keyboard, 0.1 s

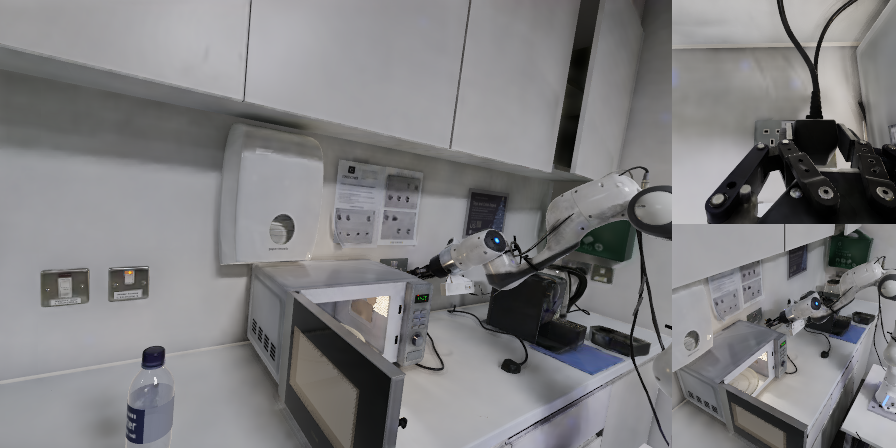R 307 279 1129, -42 56 71, -86 0 -51, 47. Camera 484, 1 10 99, 99 -10 0

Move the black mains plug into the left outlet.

> a8 w9 x40
